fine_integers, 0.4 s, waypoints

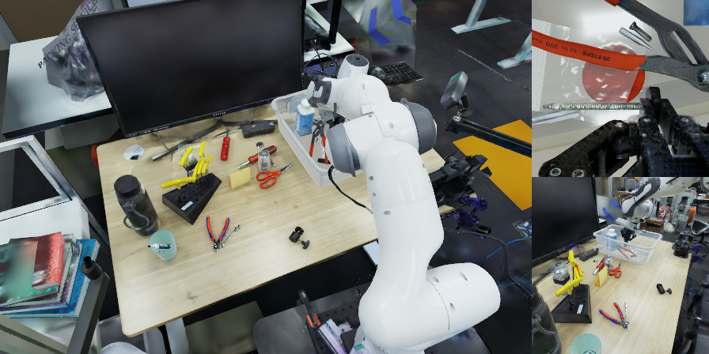R 742 -205 48, 14 0 -99, 99 -5 14, 12. Camera -101 342 1004, 58 -19 -79, -31 -95 0
74226,-20538,4786,22062,21006,1558,1185

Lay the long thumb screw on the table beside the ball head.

68576,-13089,16876,22014,21021,1483,0
